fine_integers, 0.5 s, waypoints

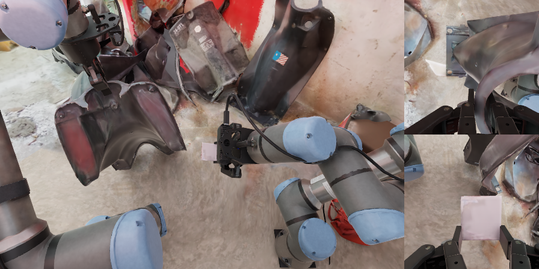R 185 -17 426, 37 45 -82, 92 -2 40, 49. L 301 291 555, 5 -6 -100, -90 -43 -2, 16. Camera -134 40 980, 57 -2 -82, 1 -100 3
18547,-1720,42627,-20066,-21771,-9422,4899,30061,29098,55486,26312,-16636,1245,1637

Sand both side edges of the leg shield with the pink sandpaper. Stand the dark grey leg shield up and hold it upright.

17361,-1155,42645,-20344,-21580,-8694,3799,30191,28226,55472,25429,-18108,1511,30
